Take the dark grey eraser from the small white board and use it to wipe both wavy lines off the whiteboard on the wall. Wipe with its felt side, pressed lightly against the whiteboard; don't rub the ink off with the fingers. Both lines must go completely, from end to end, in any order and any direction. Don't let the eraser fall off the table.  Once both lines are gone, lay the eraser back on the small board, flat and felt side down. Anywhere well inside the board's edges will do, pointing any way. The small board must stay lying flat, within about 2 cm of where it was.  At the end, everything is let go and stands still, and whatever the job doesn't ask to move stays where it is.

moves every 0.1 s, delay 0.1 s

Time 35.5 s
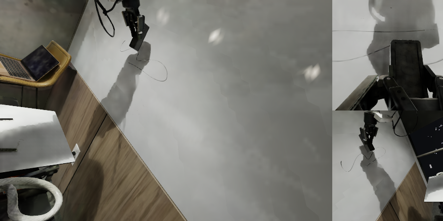C513 R451486434547570554422504563046e382439288

R556532440503500503490
R556532441503500503490
R556531443503500502490
R555531445504500502490
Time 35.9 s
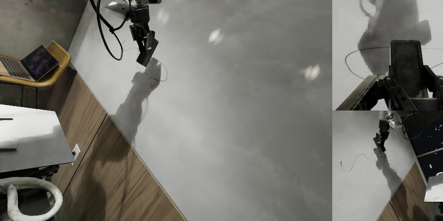C513 R472496416548570553423504564046e382440282

R556529457504500502490
R557527469504499503490
R548519493504499503490
R541512513503499502490
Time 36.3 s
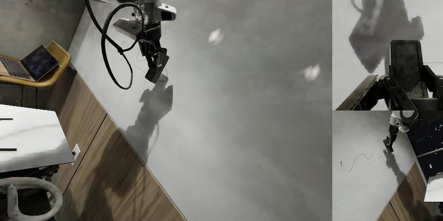C513 R490505400548569554424503564046e387440280

R528506524503499502490
R521501528
R517499526
R515497522
